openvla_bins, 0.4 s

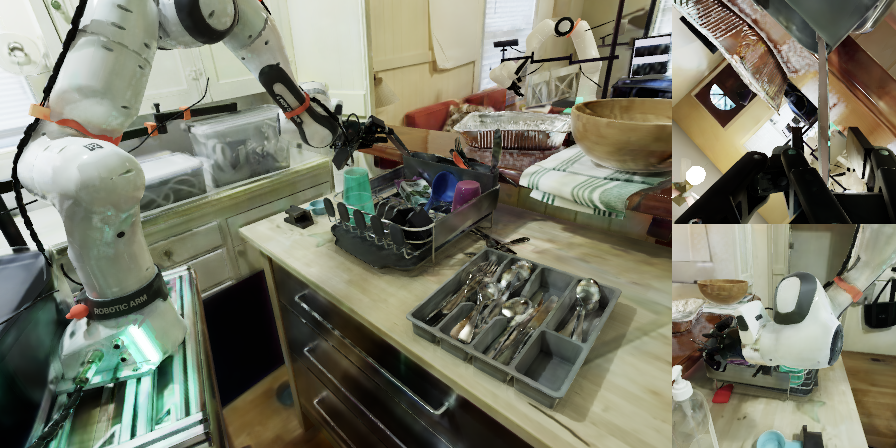R 159 -273 1139, 93 1 37, -34 42 84, 34. Camera 495, -10 -89 -44

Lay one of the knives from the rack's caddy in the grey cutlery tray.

128 129 128 128 127 128 0
